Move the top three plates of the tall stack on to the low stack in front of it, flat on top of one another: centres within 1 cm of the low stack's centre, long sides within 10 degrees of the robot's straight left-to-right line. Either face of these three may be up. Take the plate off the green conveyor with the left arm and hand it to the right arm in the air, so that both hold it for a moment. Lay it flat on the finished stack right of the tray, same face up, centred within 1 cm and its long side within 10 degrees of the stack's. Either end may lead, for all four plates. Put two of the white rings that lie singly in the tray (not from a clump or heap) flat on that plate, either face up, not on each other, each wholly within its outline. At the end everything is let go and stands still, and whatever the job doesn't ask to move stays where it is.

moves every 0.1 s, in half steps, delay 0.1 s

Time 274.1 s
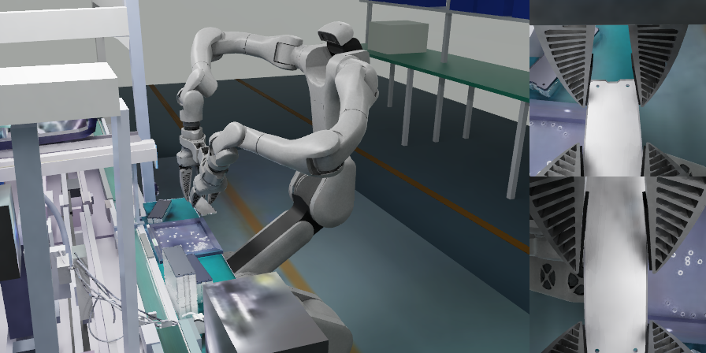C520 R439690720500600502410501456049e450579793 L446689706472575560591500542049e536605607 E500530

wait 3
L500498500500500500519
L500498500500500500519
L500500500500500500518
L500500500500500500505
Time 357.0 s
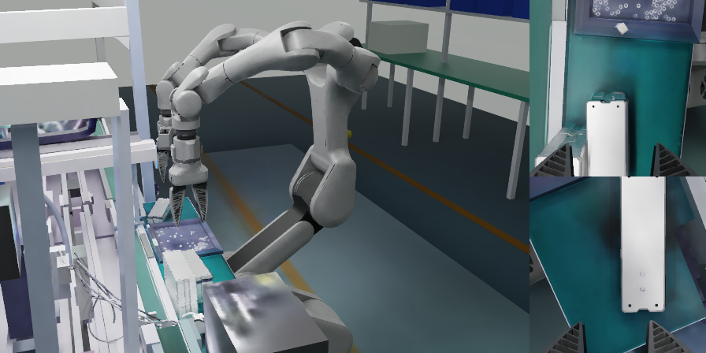C520 R413691765500600501400500505049e465579819 L447671628499600499592502540065e518540625 E500530

done
